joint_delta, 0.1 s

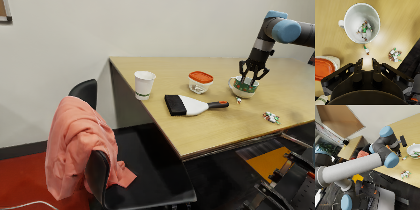R joints -228 -61 97 -126 -90 30, 520 -368 121, 0 0 -100, -98 -22 0, 30. Camera 191 536 421, 60 -61 -51, -63 -76 16

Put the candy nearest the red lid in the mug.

R500506499495500474500
